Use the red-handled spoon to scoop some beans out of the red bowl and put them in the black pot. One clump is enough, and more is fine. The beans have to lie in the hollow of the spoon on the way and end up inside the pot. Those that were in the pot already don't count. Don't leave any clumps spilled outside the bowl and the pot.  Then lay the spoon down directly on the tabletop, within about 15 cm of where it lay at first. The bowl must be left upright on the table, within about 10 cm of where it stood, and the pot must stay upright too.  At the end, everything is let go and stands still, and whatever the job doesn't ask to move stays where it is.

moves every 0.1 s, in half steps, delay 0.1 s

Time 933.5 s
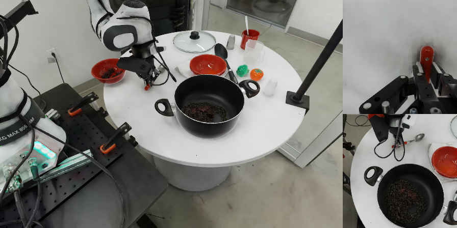C549 R471644419501600503409500542016e437481381

R500494498
R500496498
R498496496
R498498496
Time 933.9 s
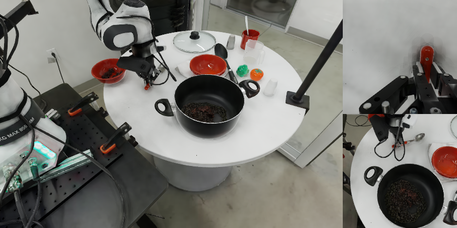C549 R471643419501600503409500542016e437481380

R498498496
R498500496
hold
hold
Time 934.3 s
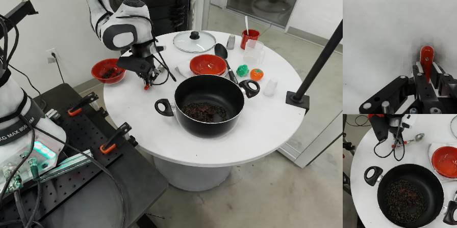C549 R471643418501600503409500542016e437480380

hold
hold
hold
R502498500500500498540
R502496500500500498540
